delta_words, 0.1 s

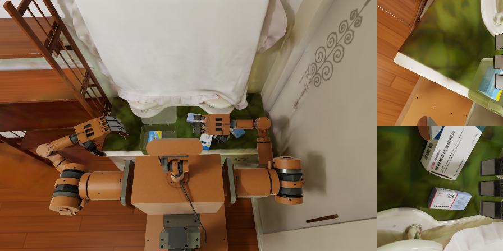R 118 1179 603, 18 93 32, 60 16 -78, 86, tips -130 -41 141, -190 -138 128, -167 -168 125, -141 -194 112. L -479 1119 488, -8 97 -21, 24 23 94, 115, tips -132 40 142, -207 171 112, -182 200 111, -151 224 101. Camera 1270, -1 87 48, 100 2 0

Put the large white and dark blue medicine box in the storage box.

R down 16 near 1 tipaway 0 close 1t500500500i499500500r500500500 L right 0 close 1t500500500i500500500m500500500r500500500
